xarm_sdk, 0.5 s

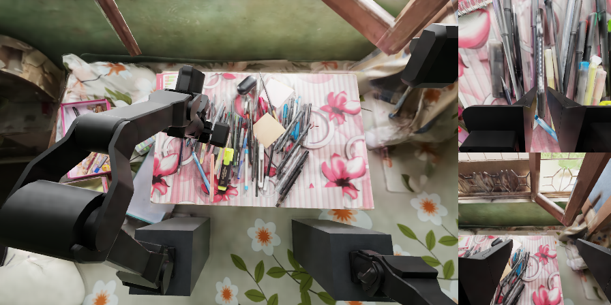R 353 -229 372, 76 1 -65, -1 -100 -2, 86. L 330 169 31, 10 -3 -99, -25 -97 0, 13. Camera 147 60 634, 21 3 -98, 1 -100 -3
right.set_servo_cartesian([352.7, -228.8, 372.2, -178.3, -49.5, -1.6])
right.set_gripper_position(850)
left.set_servo_cartesian([330.1, 169.1, 31.4, 179.9, -6.1, -14.6])
left.set_gripper_position(129)

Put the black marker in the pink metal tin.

right.set_servo_cartesian([352.7, -228.9, 372.3, -178.3, -49.5, -1.6])
left.set_servo_cartesian([332.1, 168.7, 21.7, 179.8, -6.1, -14.6])
left.set_gripper_position(136)
